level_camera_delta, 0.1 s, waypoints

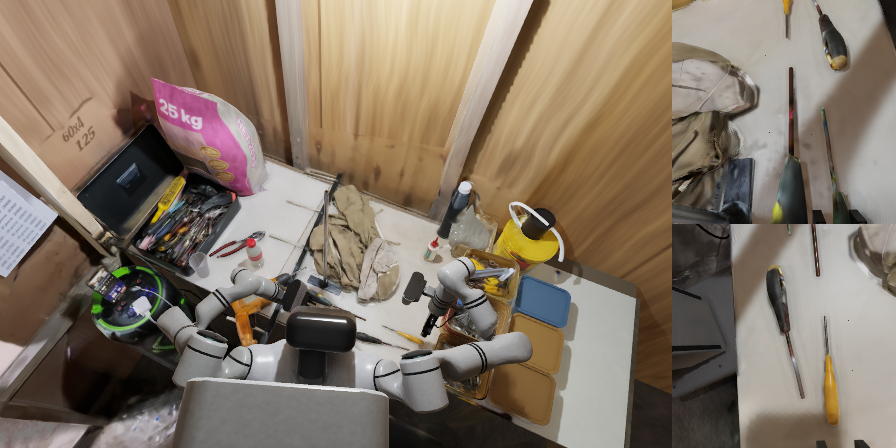R 299 1239 365, -6 99 -16, 44 17 88, 27. L -62 1351 472, 56 83 4, -37 29 -88, 25. Camera 1373, 2 86 51, 100 -2 0

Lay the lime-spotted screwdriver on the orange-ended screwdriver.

R500500500500500499501 L496493500500500500501
